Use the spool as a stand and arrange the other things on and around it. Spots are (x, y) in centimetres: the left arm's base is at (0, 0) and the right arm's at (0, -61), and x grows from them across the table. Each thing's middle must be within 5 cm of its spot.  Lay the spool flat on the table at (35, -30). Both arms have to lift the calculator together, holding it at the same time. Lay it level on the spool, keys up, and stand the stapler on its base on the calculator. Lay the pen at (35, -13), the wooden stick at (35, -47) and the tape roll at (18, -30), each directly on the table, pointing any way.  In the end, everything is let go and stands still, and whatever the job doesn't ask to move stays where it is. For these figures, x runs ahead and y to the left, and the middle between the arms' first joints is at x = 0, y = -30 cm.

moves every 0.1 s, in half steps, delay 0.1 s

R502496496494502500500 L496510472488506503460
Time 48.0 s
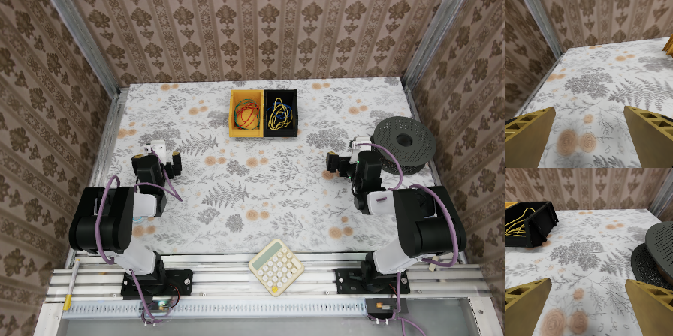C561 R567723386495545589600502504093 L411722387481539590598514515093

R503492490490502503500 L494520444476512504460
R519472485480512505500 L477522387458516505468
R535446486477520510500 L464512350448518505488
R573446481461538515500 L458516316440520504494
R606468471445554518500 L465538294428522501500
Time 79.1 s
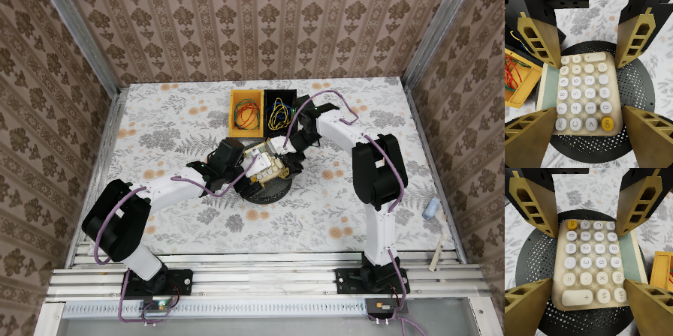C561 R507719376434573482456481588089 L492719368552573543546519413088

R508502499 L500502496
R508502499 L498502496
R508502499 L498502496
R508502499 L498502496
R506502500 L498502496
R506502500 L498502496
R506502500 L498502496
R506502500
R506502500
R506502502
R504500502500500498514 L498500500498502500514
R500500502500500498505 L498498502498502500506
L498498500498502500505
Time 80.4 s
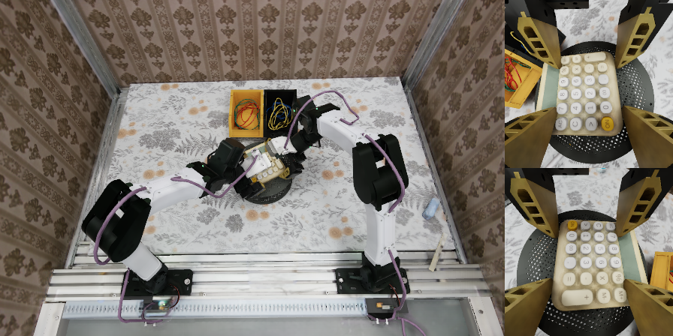C561 R507719376433572482456481588090 L492719367552574543545519413091

L498496506
R494494496502496500500 L501492508502498498500
R496486496504496500500 L501486508
R494478496508496501500 L501478510506496494500
R494470496510496501500 L501470512507496491500
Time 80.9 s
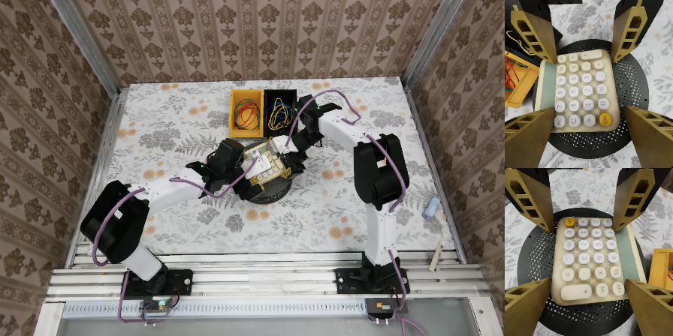C561 R508719376433572483457481588092 L491719366552575542544519412093

R492454497512496503500 L503454516511496489500
R490438495514496507500 L505438522515494485500
R490424493517496513500 L508422528519494481500
R487408491517496517500 L510406533525494476500
R512402495515508519500 L500396530530492474500
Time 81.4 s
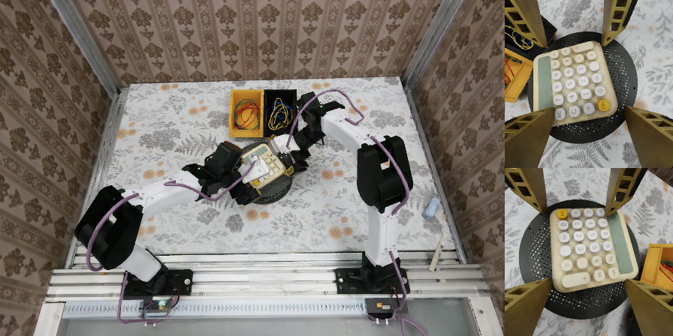C561 R511716378437577489456477587092 L489718362550577539542517411093

R536404498511520519500 L490388525534490470500
R567418490501542518460 L467396510536492476500
R583430485493560516460 L450404503537492480500
R600456437479580513469 L428422503536496496479
R612476401469594510489 L410436508535498508479
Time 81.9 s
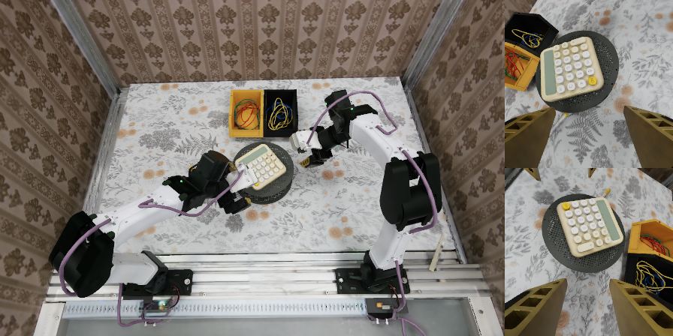C561 R528708375437577507479475595050 L480713353552574542540522411088

R618488378464602508494 L388450511533498520489
R620490378464606508500 L374462508532498530500
R619494386468606508500 L364470505528498534500
R619502384466604508500 L362474503525498538500
R619506386466602508500 L360478501517494541500
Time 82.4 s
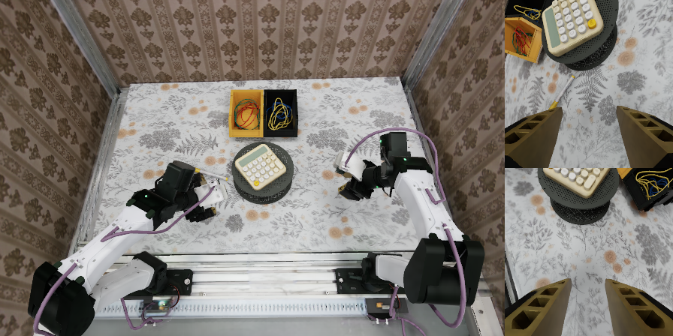C561 R559710351454583532546491588042 L455714345538581545532534412073

R621508390468602508500 L360480499509494544500
R627510394470606506500 L360480499497492540500
R632512397470608504500 L358478499488490539500
R636512397472612504500 L356468507478486531500
R640512397474614502500 L353464514470484526500
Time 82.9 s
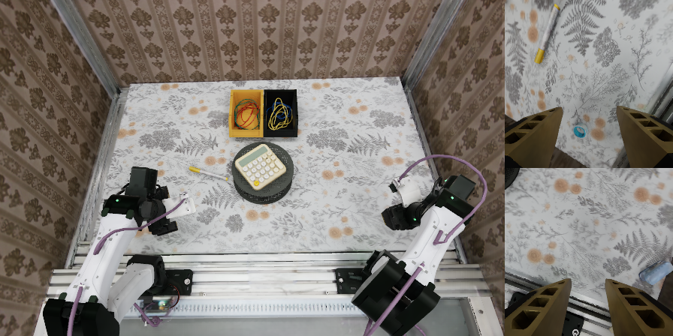C561 R593714328490592539596499527042 L427718335513594532529527408073

R640512403478610501500 L350470530467480518500
R643508413480604499500 L350476542471478514500
R630508441490582493500 L375494544481482511500
R624504466495564486500 L397508545491486511500
R584508497503538486500 L430516537501490512500
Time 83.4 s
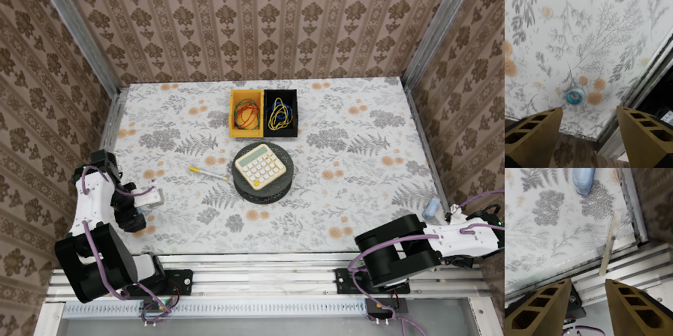C561 R616722305505599516590503457042 L405720334508600500541497409073

R551512515505520492500 L448514533507492512500
R532502526509510491500 L457500541515494513500
R520496529512506493500 L457498543517492513500
R514492527514504495500 L457496545517490515500
R512492527514502495500 L457496545517490515500
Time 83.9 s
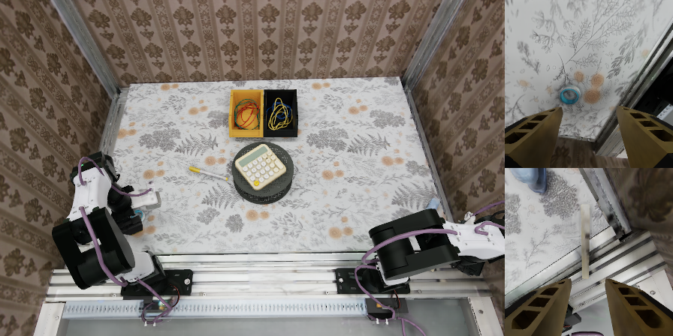C561 R623725302509599511584498446042 L403723332509599493540490409073

R508492528514500497500 L457496545517490515500
R506492530514500497500 L457496545517490513500
R506492526512500497500 L461494545517490513500
R504492524512498499500 L469492540517492511500
R503492518508498499500 L476488536515496509500
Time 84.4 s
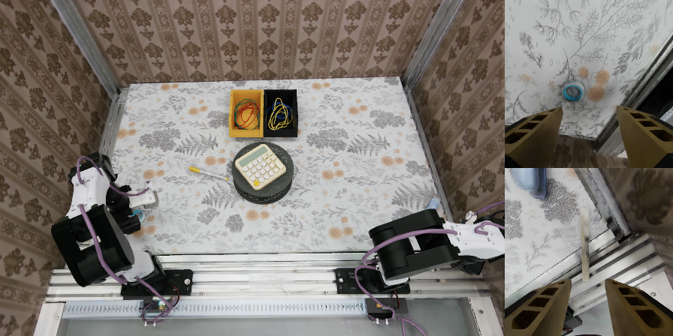C561 R624725304510599513583499445042 L400724334507600495542493410073

R503494512 L484490527510496507500
R505494508 L493494514506498504500
R504494504 L498498504
R506494500
R506494500
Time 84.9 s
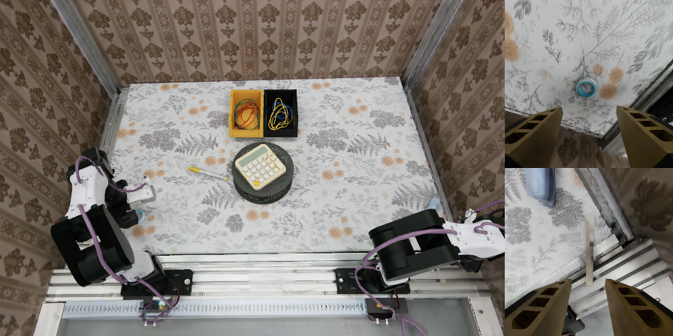C561 R623725306509598516584501445042 L397723338503600501544500410073

R506494500
R506496500
R504498500
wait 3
R512516505502502494492 L497514512504500502500
R527532510501506490492 L490530525508500503500
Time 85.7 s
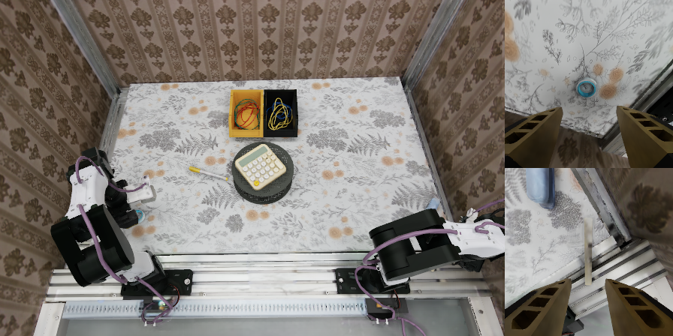C561 R624725306510598517584500445040 L397723338503600501544500410073

R527554516501504490495 L490554529508500503500
R519574517502502494500 L494576524506500502500
R505572508500500498500 L501574508500500500500
R500558504498502498500 L506562500500500498500
R490544499498500502500 L508544493498500498500
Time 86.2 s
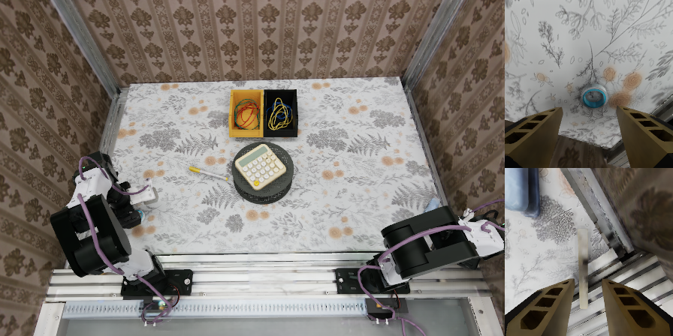C561 R628733309514597518584498446034 L396732341502600503545502410073

R480542495497500508500 L511538487494500496500
R475536492495502508500 L511528487494500496500
R475528492497502508500 L511522487
R479520491496502504500 L509518489
R481518489 L509516489
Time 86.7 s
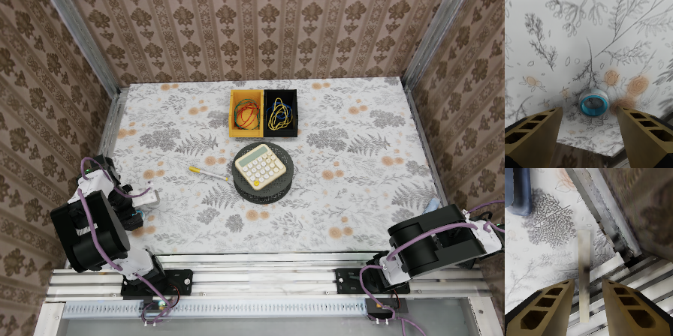C561 R628737310512598518584499446034 L396735340502600502545501411073

R481518489496502504500 L509516489
R481518489496502504500 L509516489
R485514491 L509512491
R489510491 L506508496
R490510493 L504504500
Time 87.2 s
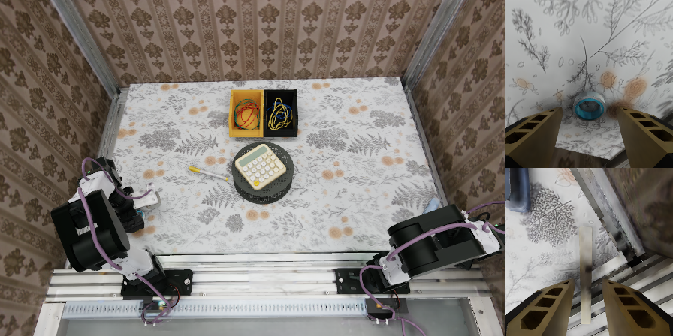C561 R627738310512598518584500446034 L397737339503600501545499411073

R490510493
R490510493
R490510493
R490510493
R490510493
R490510493
R490510493
R490510493
R490510493496500504466 L500500500500502500460
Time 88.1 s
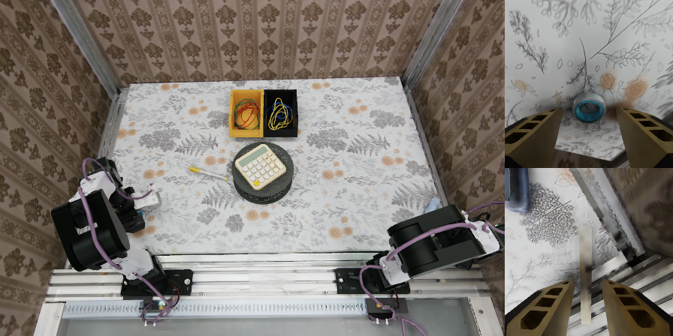C561 R627738310512598518584500446034 L397737339503600501545499411073

R490510493496500504466 L500500500500502500460
R491508493496500502488 L500500500500500500472
R494506494498500502488 L500500500500500500484
R494506494498500502488 L500500500500502500484
R492506495 L500500500500500500484
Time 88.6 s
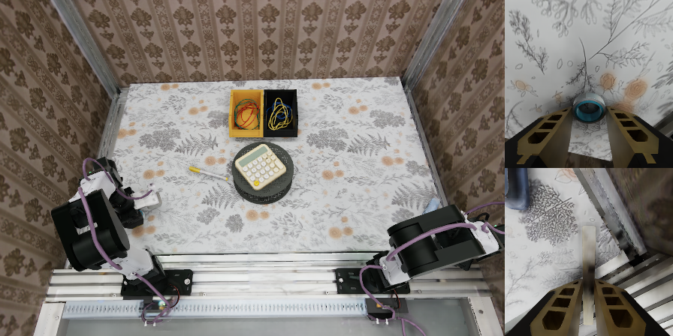C561 R627738310512598518584500445012 L397737339503600501545499411042

R492506495
R492506495
R492506495
R492506495
R492506495
R492506495
R492506495
R492506495
R492506495
R492506495
R492506495
R492506495
R492506495
R482500493497500508490 L505478490496502498490
R471492490495500512490 L511458479492502495490
R473462490495508512490 L523428486494510496490
R473434488495514514490 L534398500502516500490
R457418517496514506490 L581410507508540503490
R451412551500510496490 L622436498508558501490
R412434588501498492490 L653468482500572500490
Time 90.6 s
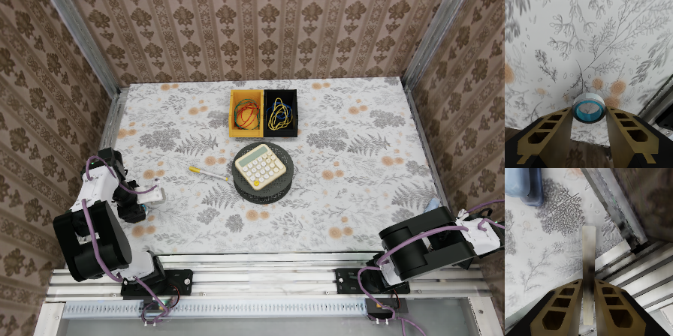C561 R622732310509599515582501443012 L406727341503600501531500405042

R386456604504492494490 L657486474498574500490
R367476611504488498490 L656494470496576500490
R359490607502490502490 L653494476500578500490
R358494603500488504490 L651494480500578502490
R363494607502488502490 L652494488500580502490
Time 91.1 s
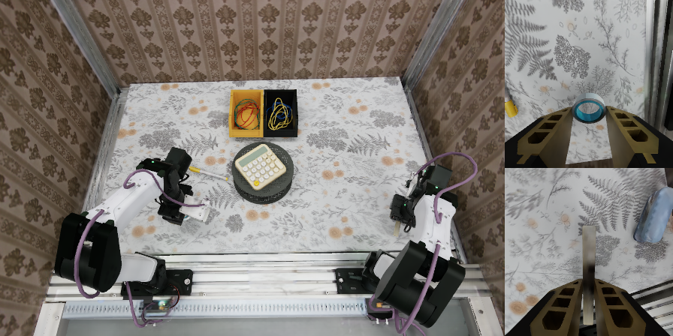C561 R595726334508598519594500465012 L441726336503600498469499405042

R369486615504486500490 L656488502504580500490
R372472635512484497490 L657486508506582498490
R371468643514482497490 L659486510506584496490
R367472641512480497490 L659488508504584496490
R365474643514480499490 L659490514507574491490
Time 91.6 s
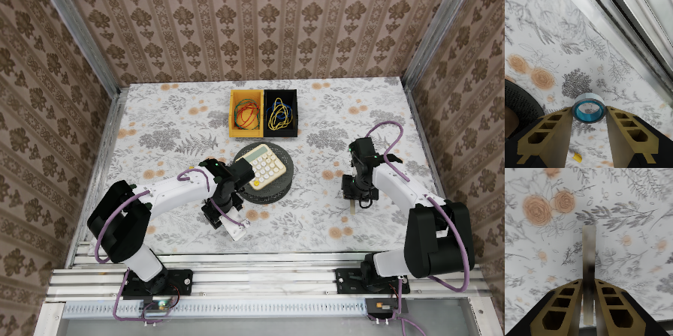C561 R565729353503599513599499488012 L474727332500600494422496438042

R365474647518480501490 L655490518511566489490
R390488627520486503490 L609510515509546491490
R413506606518490503490 L571532511506532496490
R456524563512496501490 L527540510504518500490
R480534537508500499490 L515538513504510500490
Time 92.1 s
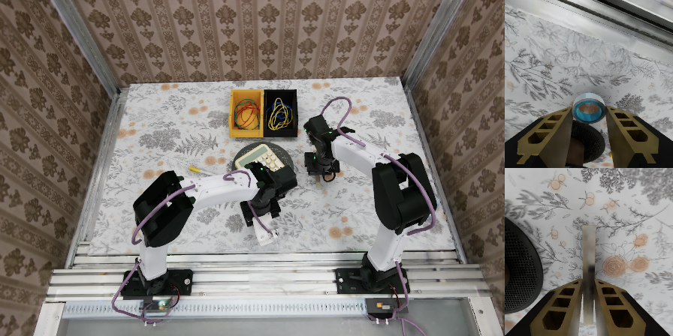C561 R542732374500598518600500502012 L497732332501600495405500468042

R495526522506502500490 L507530510504506500490
R501526512504500498490 L498530504
R503520508 L494522504
R503512510 L496514504
R501502512 L501504508
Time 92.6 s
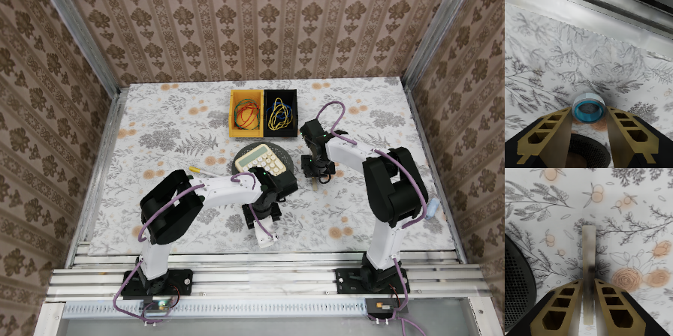C561 R540737375500598518600500502012 L498737332501600495405499470042

R501500512 L501504508
R501500512 L498502506
R501500510 L498504506
R501500508 L498504504
R501498508 L498502504
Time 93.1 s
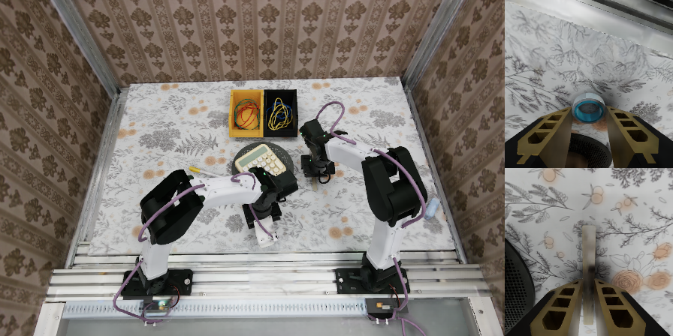C561 R541738376500598518600499502012 L498737333501600496404500471042

R499496508 L498502504
R498496506
R496496506
R496496506
R496496506
R496496506
R498496504
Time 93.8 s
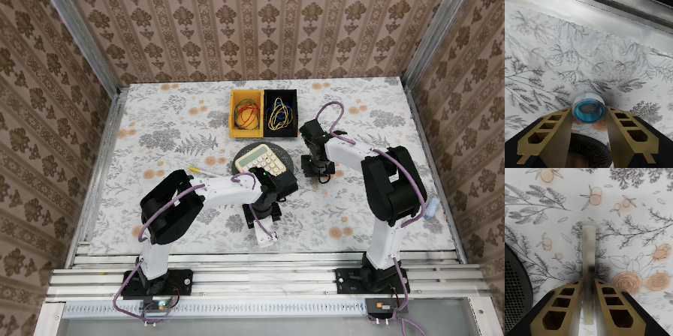C561 R541738376501598519600498502012 L498737333501600496404500472042

R498496504
R498496502
R498496502
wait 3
L500500500
L500498500
R500498500500500500524 L500498500500500502521
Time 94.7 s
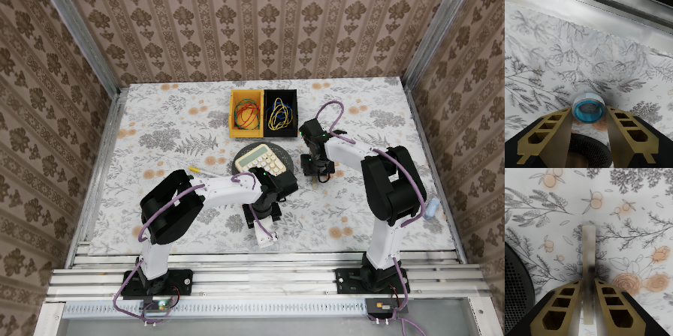C561 R541738377501598519600499502012 L498737333501600496404500472042

R500498500500500500524 L500498500500500502521
R500498500500500500519 L502496500500500500516
L504490500
L504490500
L504490500
R505482484496500498500 L504472500
R508464469490498497500 L504452502
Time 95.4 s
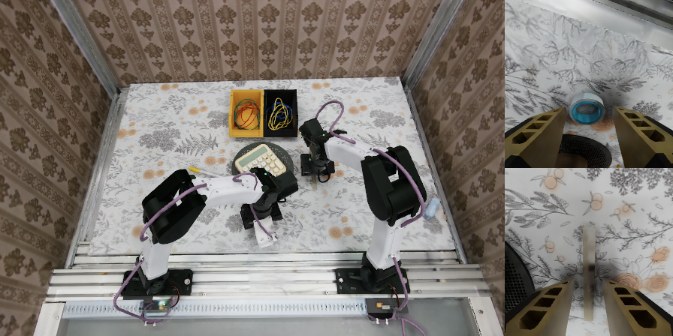C561 R540738377501598519600499502035 L498738333499600496404498472062

R524432468498498500523 L480422507502492496500
R538406469506500504523 L455400511504484496500
R591412452510510505511 L405404520507470491500
R642442429506520504500 L368416533513456485500
R680482402500530500500 L340442536515446485500
